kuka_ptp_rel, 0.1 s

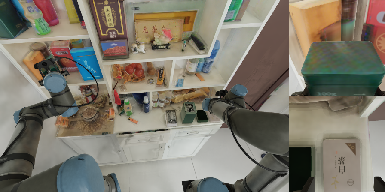R joints -107 -107 -116 -39 93 -13, 488 -582 68, 17 -2 -98, -7 -100 0, 88. L joints -68 -84 -113 -13 100 -5, 598 453 442, 74 48 -47, 54 -84 0, 79. Camera -44 -18 972, 64 -4 -77, -8 -100 -2

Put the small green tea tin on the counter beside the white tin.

R: GRIP(87.3)
L: PTP_REL {A1 0.37, A2 0.87, A3 -0.76, A4 -0.09, A5 -0.32, A6 0.19}
L: GRIP(53.2)
